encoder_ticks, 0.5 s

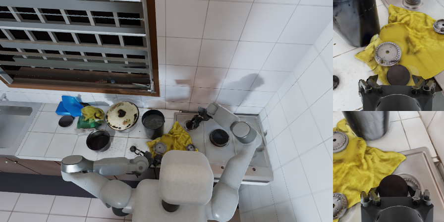R joints 45 62 -115 64 77 -10 -48, 616 -134 65, 7 42 -90, 98 -18 -1, 74. L joints -4 -25 70 -138 -104 25 -60, 337 118 61, 49 -22 -84, -42 -91 -1, 88. Camera -112 8 1351, 55 4 -83, 6 -100 0
2555,2757,742,2780,2921,1940,1499,74,2002,1758,2839,480,859,2334,1369,88

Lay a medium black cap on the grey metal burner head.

2541,2767,740,2743,2918,1948,1480,33,1974,1738,2873,481,849,2321,1365,89
